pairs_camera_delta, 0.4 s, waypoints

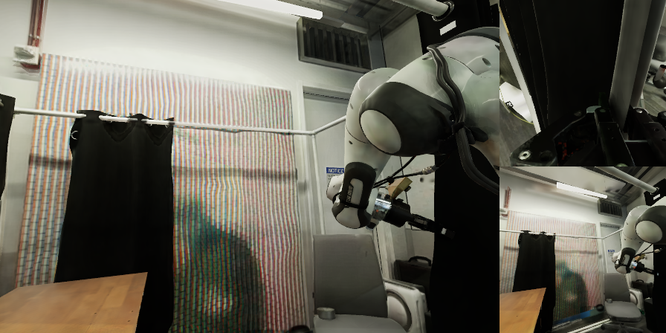R 563 189 693, 89 36 -29, -26 -13 -96, 9. Camera 328, -5 -98 17

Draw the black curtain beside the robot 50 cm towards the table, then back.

position x=+14 y=+0 z=+6 rotation rx=-2.4 ry=-3.3 rz=-0.4 grip=-9
